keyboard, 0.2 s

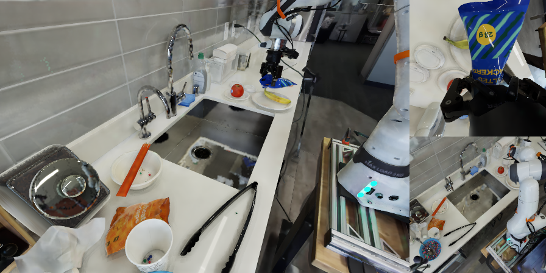R 358 394 1012, -5 98 -20, 33 -17 -93, 83. Camera 677, 3 60 80, 100 -6 0

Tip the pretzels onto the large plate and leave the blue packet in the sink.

> d11 f6 w16 i1 l2
